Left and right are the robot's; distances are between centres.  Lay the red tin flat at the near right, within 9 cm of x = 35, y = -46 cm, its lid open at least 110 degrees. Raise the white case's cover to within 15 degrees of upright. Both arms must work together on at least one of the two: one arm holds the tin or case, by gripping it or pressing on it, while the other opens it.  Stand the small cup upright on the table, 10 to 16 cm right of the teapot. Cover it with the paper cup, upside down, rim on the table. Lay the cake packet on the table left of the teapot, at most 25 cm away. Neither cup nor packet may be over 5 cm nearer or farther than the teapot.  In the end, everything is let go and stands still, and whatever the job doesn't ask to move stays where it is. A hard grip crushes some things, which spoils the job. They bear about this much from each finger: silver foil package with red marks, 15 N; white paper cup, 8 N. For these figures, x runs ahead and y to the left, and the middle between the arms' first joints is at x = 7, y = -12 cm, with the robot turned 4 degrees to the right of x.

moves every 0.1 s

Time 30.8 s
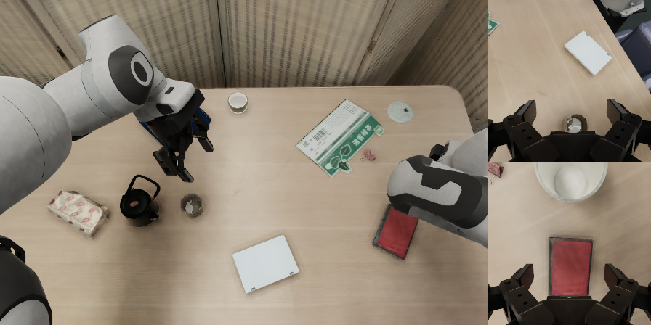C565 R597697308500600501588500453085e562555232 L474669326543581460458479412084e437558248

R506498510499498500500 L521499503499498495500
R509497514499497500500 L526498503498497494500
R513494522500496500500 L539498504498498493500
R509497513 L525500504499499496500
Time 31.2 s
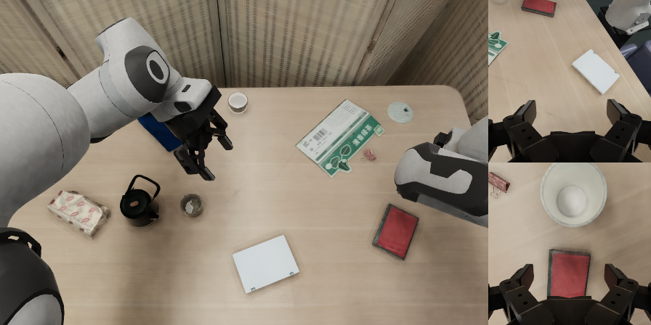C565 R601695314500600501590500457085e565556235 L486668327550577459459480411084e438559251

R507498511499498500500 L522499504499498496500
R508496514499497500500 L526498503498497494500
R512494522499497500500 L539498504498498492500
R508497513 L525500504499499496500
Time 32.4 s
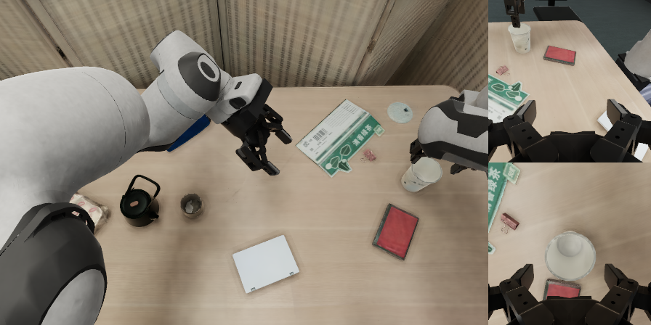C565 R611690333499600500595501468085e576560243 L520667329568561460462482409084e444563260

R504501503 L517499504499498497500
R500500499 L515497504499498496500
L519498503499499496500
L516501503499499497500
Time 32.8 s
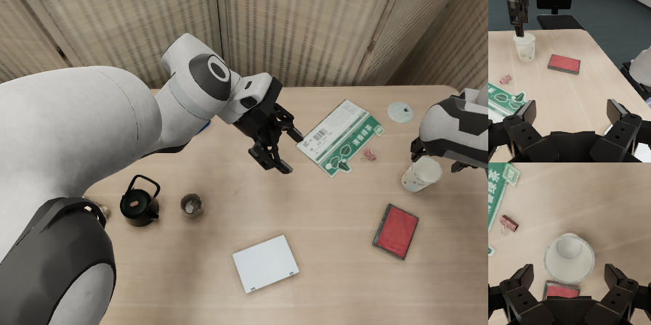C565 R611690333499600500595501468085e576560244 L526666330572557460463482409084e445564261

L512500503
L509499502500499498500
L509498501
L508499501499500498500
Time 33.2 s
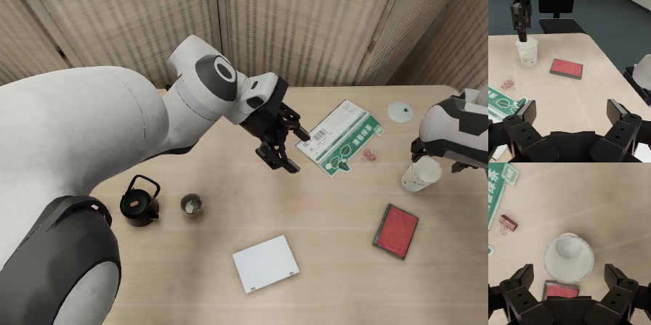C565 R611690333500600500595500468085e576560244 L529666330573556461464483408084e446565262

L508500502499500498500
L509500503499499497500
L506499502
L503499501
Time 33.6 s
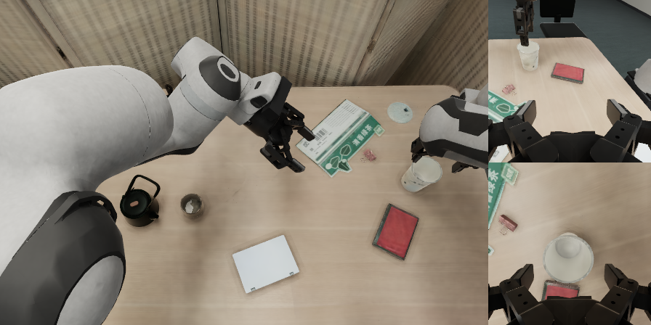C565 R611690333500600500595500468085e576560244 L532666330575554461464483408084e446566264

hold
hold
R500513501
R500526502
R500533503
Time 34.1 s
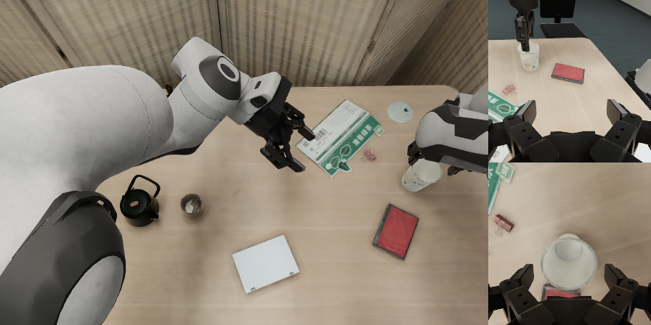C565 R611696333500600499595500468085e579562246 L532666330575554461464483408084e446566264

R501529502
R501518501
R499513501
R499509501
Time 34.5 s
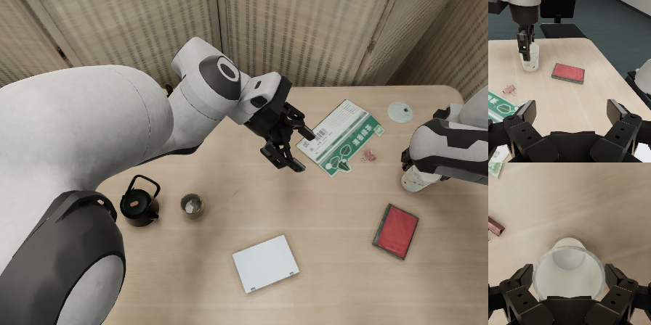C565 R611704333500600499595500468085e583565250 L532666330575554461464483408084e446566264

R500506501
R501503501501500500481
R500502501501500500481
R500501500501500500485
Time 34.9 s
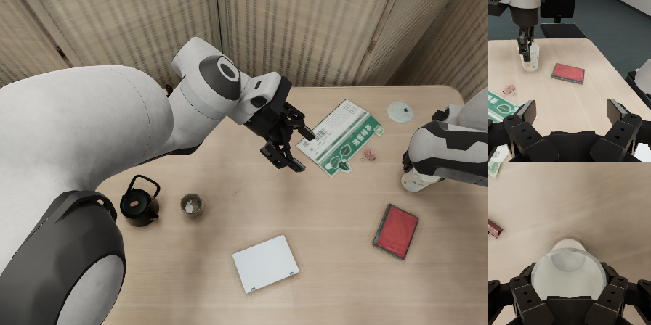C565 R611704333500600500595500468069e584565251 L532666330575554461464483408084e446566264

R500501500500500500495
hold
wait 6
R500490500
R500480500
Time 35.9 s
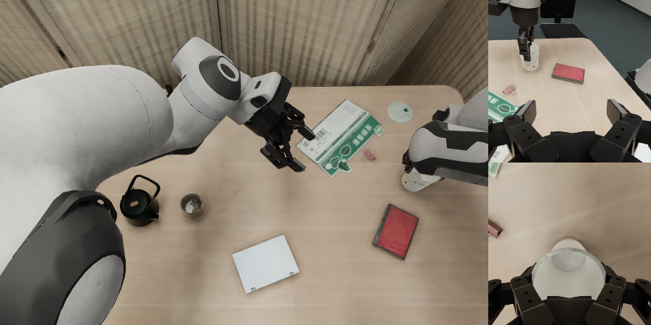C565 R612704333500600500595500468066e584565251 L532666330575554461464483408084e446566264

R499472500
R498472500
R498486500
R499496499
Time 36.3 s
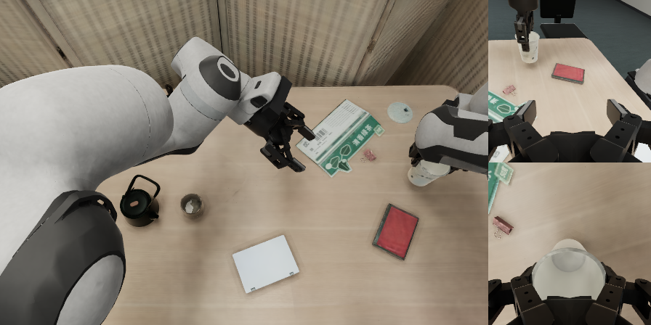C565 R612694334500600500595500468066e579562246 L532666330575554461464483408084e446566264

hold
hold
R500498501
R499498501
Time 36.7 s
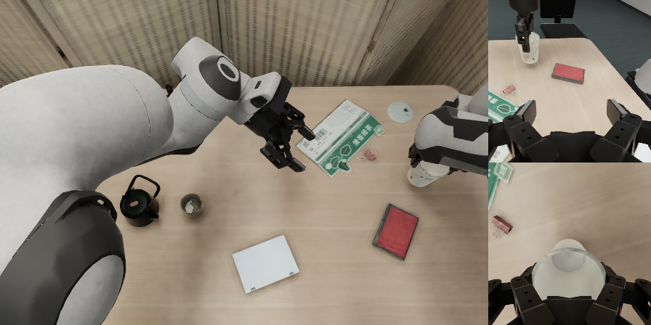C565 R612695333500600499595500468066e579562246 L532666330575554461464483408084e446566264

hold
hold
hold
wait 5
R489495498503500507500
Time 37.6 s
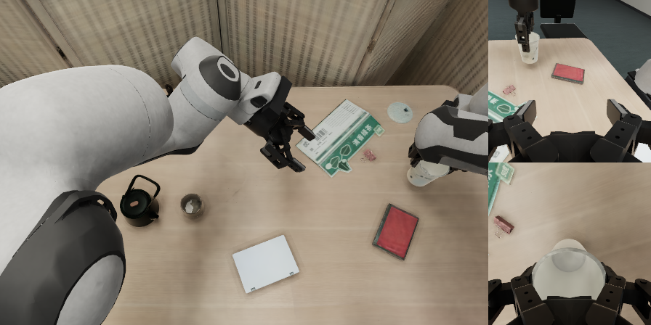C565 R611695333498600500595502468066e578561246 L532666330575554461464483408084e446566264

R477489497505500515500
R471484495506499519500
R471484495506499519500
R471487497506500519500
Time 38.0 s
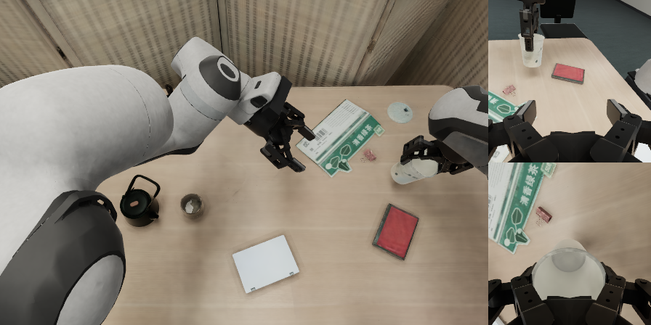C565 R599689332473596509591528469066e575559241 L532666330575554461464483408084e446566264

R472488496506500519500
R473486496506500518500
R472485496506500518500
R472486496506500518500
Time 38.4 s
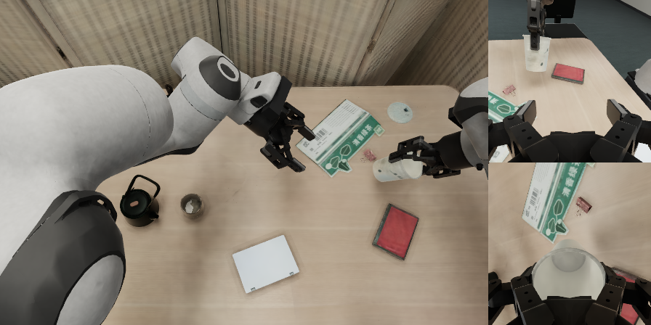C565 R587683330449584517580554473066e573558239 L532666330575554461464483408084e446566264

R472487496506500518500
R474487496506500518500
R474486495506500518500
R474485496506500518500
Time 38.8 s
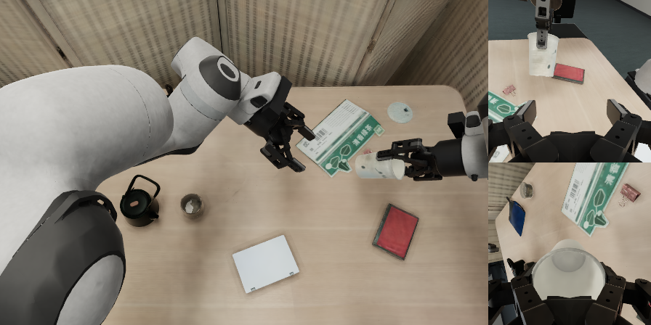C565 R576678329429566524562575479066e574558238 L532666330575554461464483408084e446566264

R474486496506500517500
R473487496506500517500
R473487496506500518500
R474487496505500519500
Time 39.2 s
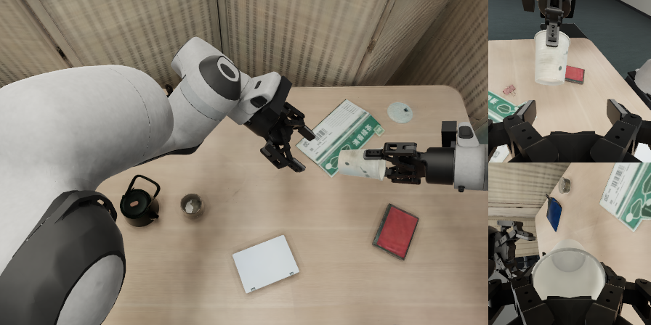C565 R564672327414543528541590486066e576558238 L532666330575554461464483408084e446566264

R475487496505500518500
R477488497505500516500
R480490497505500513500
R485492498504500511500
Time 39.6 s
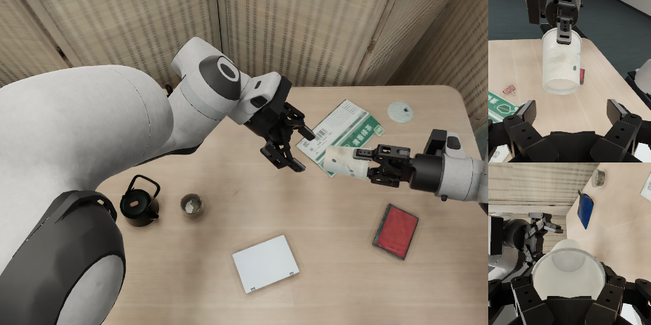C565 R554667326407521531520598494066e579560240 L532666330575554461464483408084e446566264

R492496499501500506500
R493497499501500505500
R493496499501500505500
R491496498502500506500
